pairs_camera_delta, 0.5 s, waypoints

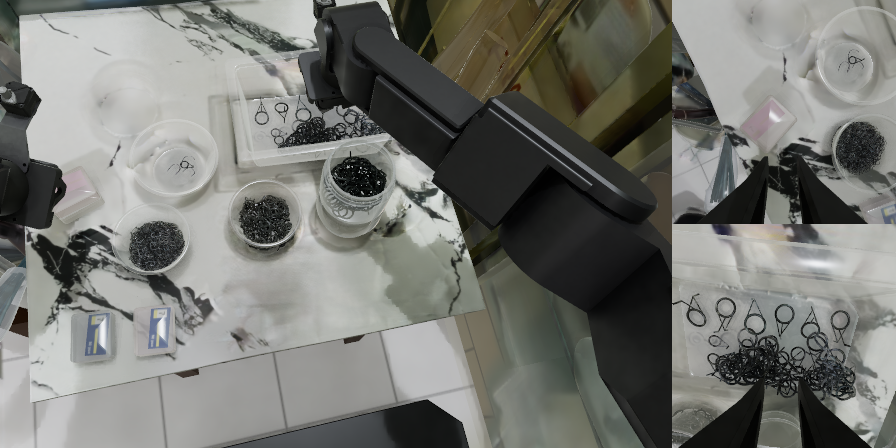R -3 -173 751, -14 24 96, 96 -22 19, 26. L -340 -43 623, 0 -6 100, 97 24 2, 22. Camera 718, 10 -35 -93

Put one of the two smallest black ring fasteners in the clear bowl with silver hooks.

R: position x=+24 y=+10 z=+27 rotation rx=-4.0 ry=+2.8 rz=+3.4 grip=+1 | L: position x=+0 y=+0 z=+0 grip=-1
